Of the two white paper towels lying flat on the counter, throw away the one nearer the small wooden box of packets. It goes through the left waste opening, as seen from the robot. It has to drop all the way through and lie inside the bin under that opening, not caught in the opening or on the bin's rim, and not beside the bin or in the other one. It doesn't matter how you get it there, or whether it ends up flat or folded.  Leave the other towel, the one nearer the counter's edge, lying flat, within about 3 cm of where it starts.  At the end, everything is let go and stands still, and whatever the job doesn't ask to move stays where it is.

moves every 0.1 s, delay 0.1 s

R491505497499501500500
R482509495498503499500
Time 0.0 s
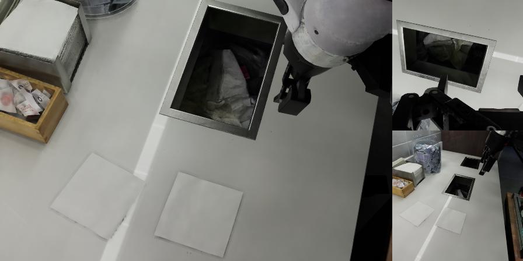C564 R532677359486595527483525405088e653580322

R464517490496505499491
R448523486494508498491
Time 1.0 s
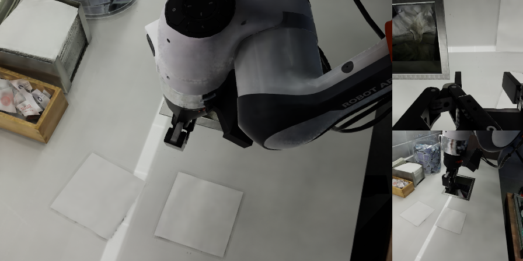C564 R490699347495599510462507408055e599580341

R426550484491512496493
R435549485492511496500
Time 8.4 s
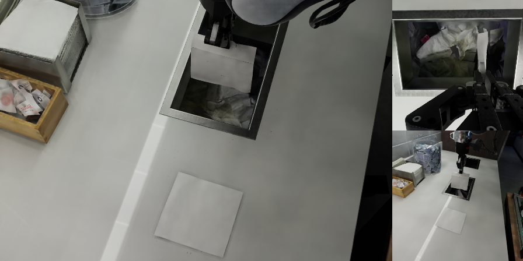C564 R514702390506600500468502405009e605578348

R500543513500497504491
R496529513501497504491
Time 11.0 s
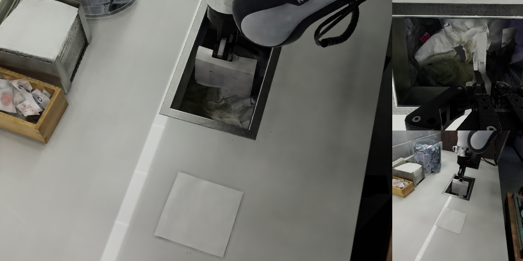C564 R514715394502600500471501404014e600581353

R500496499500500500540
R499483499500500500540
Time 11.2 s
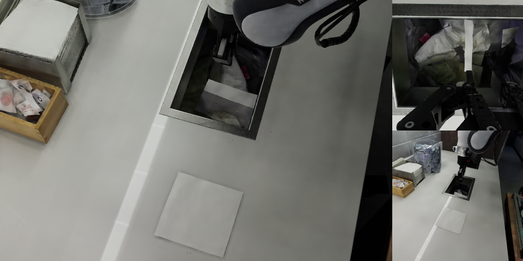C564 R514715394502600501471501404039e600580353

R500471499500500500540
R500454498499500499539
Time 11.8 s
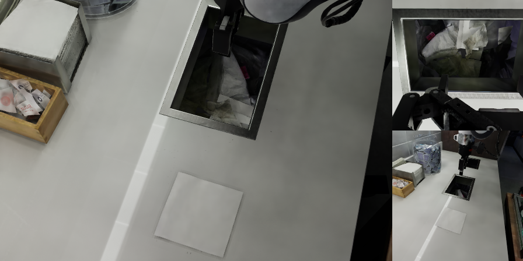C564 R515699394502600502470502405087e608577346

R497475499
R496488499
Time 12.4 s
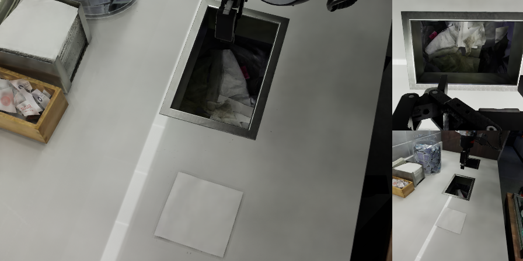C564 R516690393502600502470502405088e612576343

R494500501
R495502501
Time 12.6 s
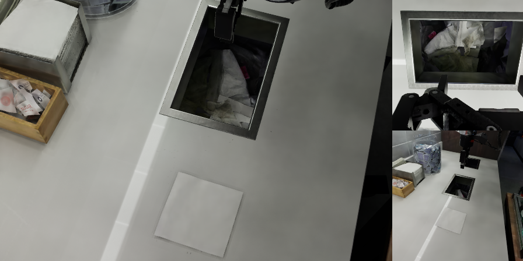C564 R515690393502600501471502404088e612576343

R497503501
R498503501
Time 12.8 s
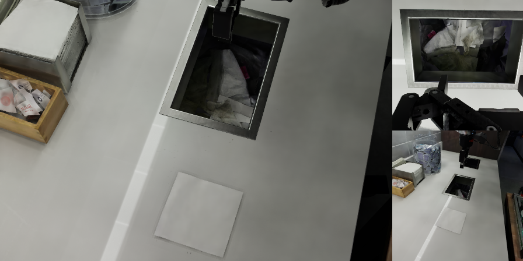C564 R514690393502600501471501404088e611576344

hold
hold
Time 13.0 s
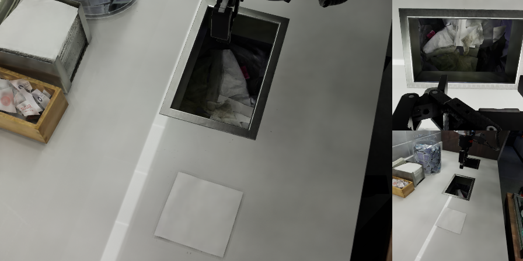C564 R514691393503600500471501404088e611576344

hold
hold
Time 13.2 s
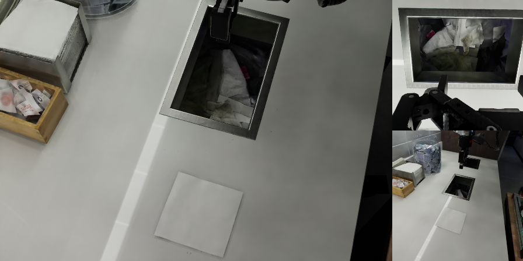C564 R514690394502600500471501404088e611576345

hold
R502499500
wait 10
R502501499
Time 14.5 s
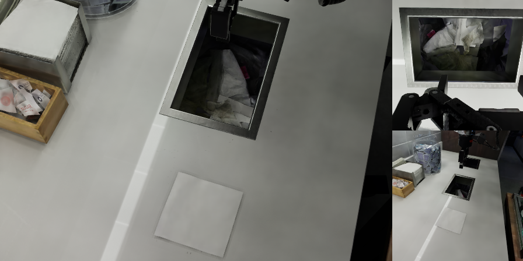C564 R514690394502600500471501404088e611576344

R502501499
R502501499
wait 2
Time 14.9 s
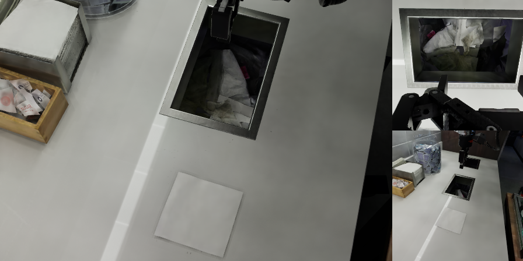C564 R514690394503600500471501404088e611576344

hold
hold
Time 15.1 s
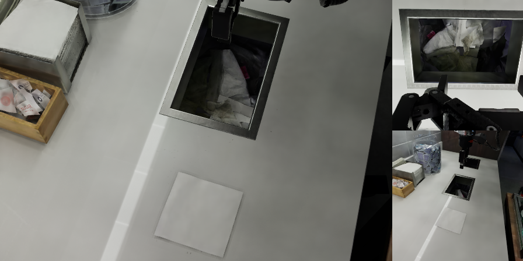C564 R514690393503600500471501404088e611576344

hold
hold
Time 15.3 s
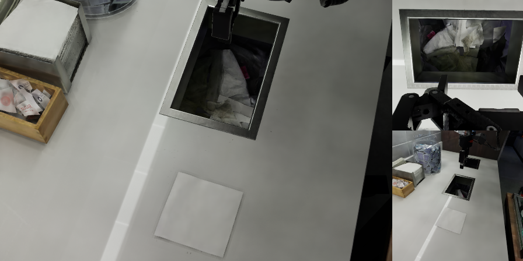C564 R514690393503600500471501404088e611576344

hold
hold
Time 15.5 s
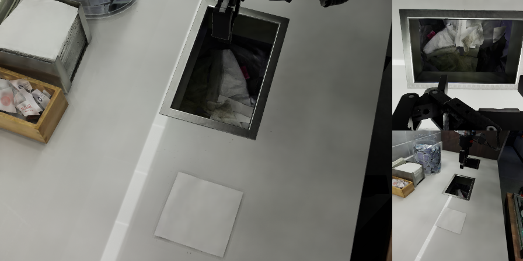C564 R514690393503600500471501404088e611576344

hold
hold
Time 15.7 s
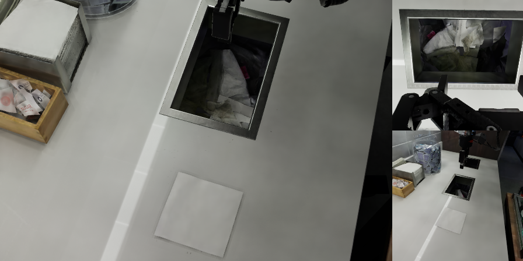C564 R514690393503600500471501404088e611576344

hold
hold
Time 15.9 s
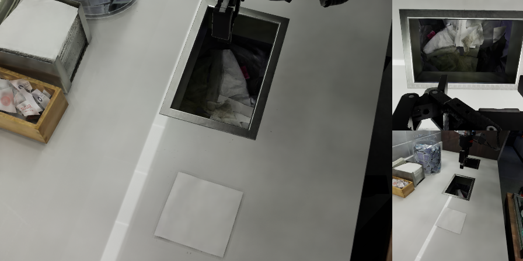C564 R514690393503600500471501404088e611576344

hold
hold
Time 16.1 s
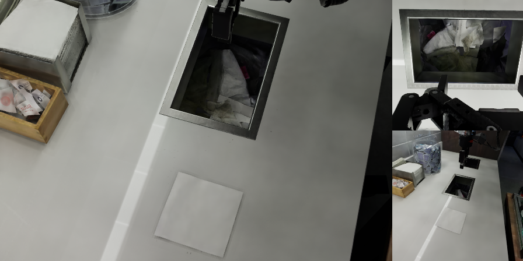C564 R514690393503600500471501404088e611576344

done
